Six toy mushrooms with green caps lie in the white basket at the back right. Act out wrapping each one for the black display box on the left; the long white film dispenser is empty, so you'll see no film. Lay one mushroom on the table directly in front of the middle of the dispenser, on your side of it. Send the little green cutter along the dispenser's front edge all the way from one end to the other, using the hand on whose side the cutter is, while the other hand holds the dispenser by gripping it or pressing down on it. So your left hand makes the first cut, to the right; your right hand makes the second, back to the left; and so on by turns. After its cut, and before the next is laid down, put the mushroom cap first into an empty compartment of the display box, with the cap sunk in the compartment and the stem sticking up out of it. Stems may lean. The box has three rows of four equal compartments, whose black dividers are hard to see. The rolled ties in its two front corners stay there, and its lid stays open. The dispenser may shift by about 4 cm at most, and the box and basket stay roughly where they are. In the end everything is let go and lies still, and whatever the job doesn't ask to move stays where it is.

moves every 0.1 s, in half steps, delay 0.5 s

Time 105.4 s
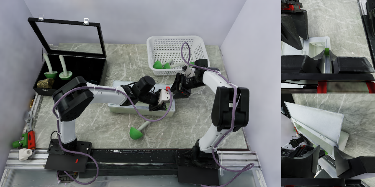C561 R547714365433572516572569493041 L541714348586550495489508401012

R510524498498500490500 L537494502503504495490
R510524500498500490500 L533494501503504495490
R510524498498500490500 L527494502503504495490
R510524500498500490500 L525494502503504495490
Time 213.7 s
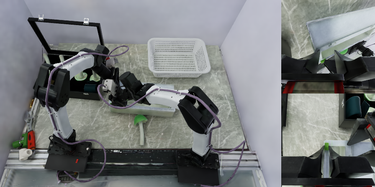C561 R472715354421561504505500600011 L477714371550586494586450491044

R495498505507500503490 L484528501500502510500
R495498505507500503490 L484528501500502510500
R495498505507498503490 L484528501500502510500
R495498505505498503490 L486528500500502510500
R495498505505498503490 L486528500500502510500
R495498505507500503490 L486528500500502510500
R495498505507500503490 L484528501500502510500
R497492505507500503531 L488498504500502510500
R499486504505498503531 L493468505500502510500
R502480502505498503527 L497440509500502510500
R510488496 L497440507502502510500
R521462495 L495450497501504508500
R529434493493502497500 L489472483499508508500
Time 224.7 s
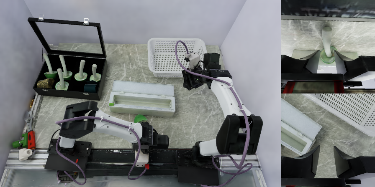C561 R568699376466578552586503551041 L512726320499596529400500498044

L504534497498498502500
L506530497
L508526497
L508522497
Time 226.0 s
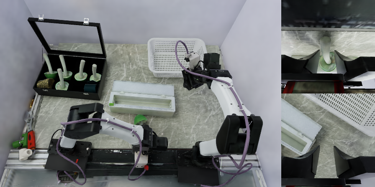C561 R568699376466578552586503551041 L511733319498596529400498498044

hold
L500500498500500500463
L500500498500500500463
L500500500500500500474
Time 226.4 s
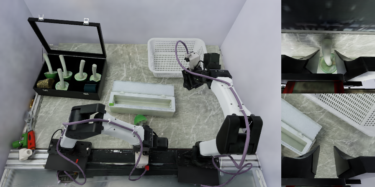C561 R568699376466578552586503551041 L512734319498596529400499498044

L500500500500500500495
hold
hold
L488464500501500506490
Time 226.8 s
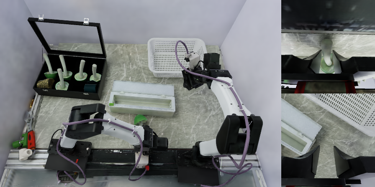C561 R568699376466578552586503551041 L512734319498596529400499497022

L476430502502500512490
L481400505501496504490
L491378507499492492490
L493372519498486474490
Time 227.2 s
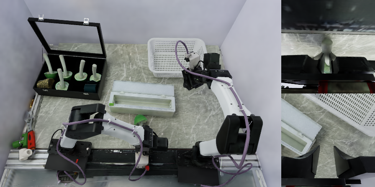C561 R568699376466578552586503551041 L512734319498596529400499497011

L490374528496480464490
L482388539495474458490
L472406551493468457490
L462426555493468459490
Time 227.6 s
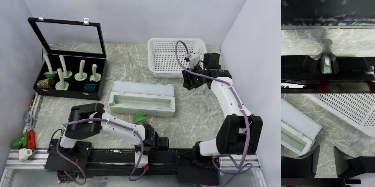C561 R568699376466578552586503551041 L510729319494596528400495497011

L464438556493468457490
L472442553492470453490
L476446554492470449490
L476448554494470446490
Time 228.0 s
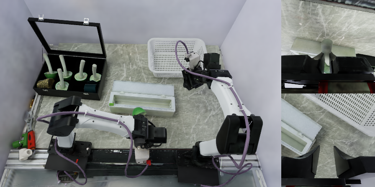C561 R568699376466578552586503551041 L510712322509596527401512489011

L476450554494470446490
L476450554494470446490
L476450554494472446490
L476450554494472446490
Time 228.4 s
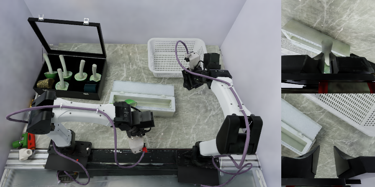C561 R568699376466578552586503551041 L502704330521594525408528473011

L474450555494474446490
L474450553496474446490
L474450553496474446490
L472448551496476446490
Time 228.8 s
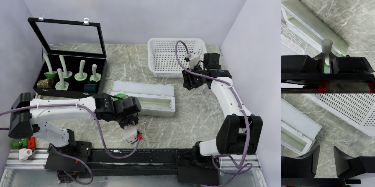C561 R568699376466578552586503551041 L495700337536590526421544458011

L472446553497476444490
L470444553497476444490
L469444549499478443490
L469440549499478443490
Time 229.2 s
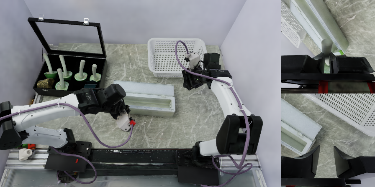C561 R568699376466578552586503551041 L487696345548582530439556444011

L467440548501480443490
L465438548501480443490
L463438546503480445490
L463436546503480445490
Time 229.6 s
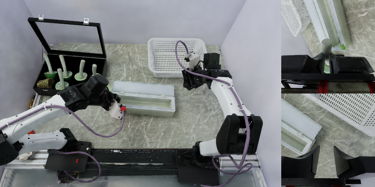C561 R568699376466578552586503551041 L478692353559573536462564433011

L461436545506480446490
L456436543508480446490
L454436542508480448490
L452438540510480450490
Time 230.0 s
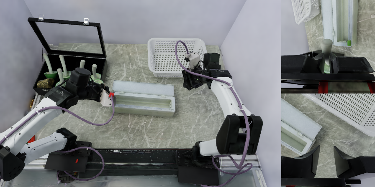C561 R568699376466578552586503551041 L469688361566560544489566426011

L452440540510478450490
L449444536511478452490
L447446535511478454490
L444444533513478453490
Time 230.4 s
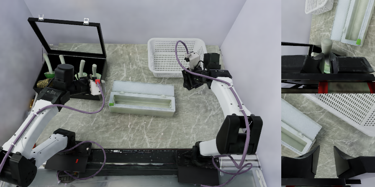C561 R568699376466578552586503551041 L459684368570547554517562424011

L444448533513476455490
L444454531511476456490
L442458531512476458490
L440464530512474460490
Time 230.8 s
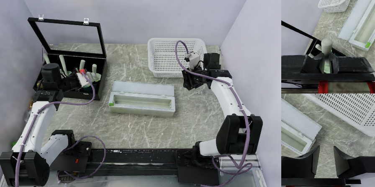C561 R568699376466578552586503551041 L448682374568534565543554427011

L438470528512474462490
L441478524514474463490
L441482524515474467490
L448492518518478475490
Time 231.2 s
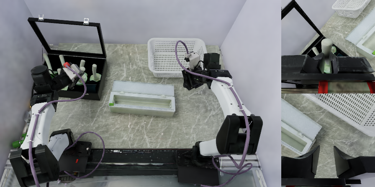C561 R568699376466578552586503551041 L439680378562520576565541436011

L454498517522482484490
L466518514521486495490
L475532508520490501490
L483538505519492505490
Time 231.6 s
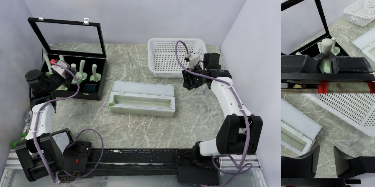C561 R568699376466578552586503551041 L429682382552511585581524447011

L483534505517494507490
L483510507520494509490
L483502507520494509490
L486506502515494508490
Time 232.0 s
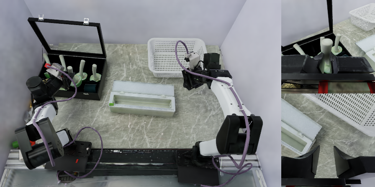C561 R568699376466578552586503551041 L425691383547507588587513453011

L488512500513494506490
L489510498511494504490
L491506497509496505490
L493502497509498505490
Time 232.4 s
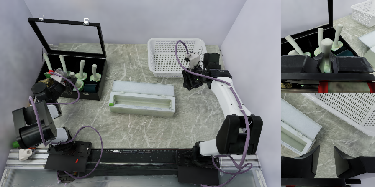C561 R568699376466578552586503551041 L424701383546507588588511453011

L495504497507498503490
L495506497507498503490
L495506495507498503490
L495506495505498503490
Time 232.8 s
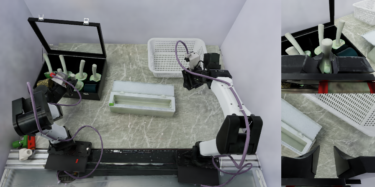C561 R568699376466578552586503551041 L424705384545506589588513455011

L495502497505498503490
L495496497505498503490
L495494497507498503490
L495492497507498503490
